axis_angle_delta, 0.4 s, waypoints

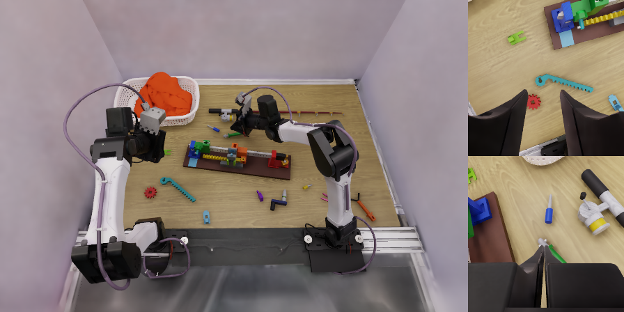R 439 41 80, 40 83 -39, 86 -49 -16, 0. L 249 291 213, 60 -26 -76, -40 -92 0, 41. Camera -183 49 938, 49 -1 -87, -1 -100 1

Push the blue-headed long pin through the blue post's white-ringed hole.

right position: 1.8 2.5 -1.8; rotation: 0.41 -0.67 -0.63 5.2
left position: 0.0 0.0 0.0; rotation: -0.69 0.46 -0.56 0.1; gripper: 4.2
